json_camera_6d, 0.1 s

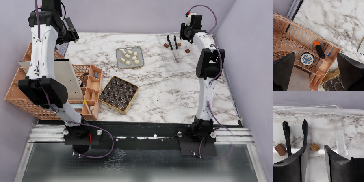R 326 -388 1056, -7 -47 88, 100 -7 4, 31. L -354 -238 750, -33 -12 94, 87 -44 25, 86. Camera 839, 0 -48 -88
{"right": {"position": [0.326, -0.388, 1.056], "rotation": [-0.045, -0.878, -0.477, 0.997, -0.072, 0.038], "gripper": 0.031}, "left": {"position": [-0.354, -0.238, 0.750], "rotation": [-0.380, -0.891, -0.247, 0.865, -0.437, 0.246], "gripper": 0.086}}

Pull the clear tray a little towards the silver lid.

{"right": {"position": [0.384, -0.417, 1.080], "rotation": [-0.056, -0.793, -0.607, 0.996, -0.083, 0.016], "gripper": 0.015}, "left": {"position": [-0.354, -0.238, 0.750], "rotation": [-0.381, -0.891, -0.246, 0.865, -0.438, 0.246], "gripper": 0.086}}
